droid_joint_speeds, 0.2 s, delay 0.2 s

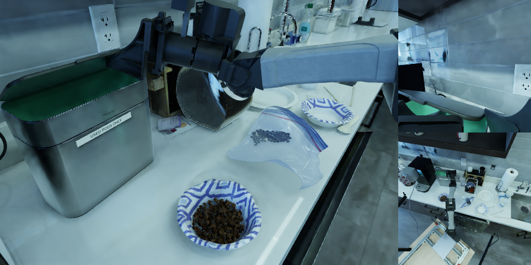R joints 38 136 123 24 -17 5, 521 474 248, 56 80 19, 82 -57 -2, 74. Camera 13 565 395, 74 -39 -54, -46 -89 0

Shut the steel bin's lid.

[-0.03, -0.44, -0.54, 0.02, -0.05, -0.01, 0.00]
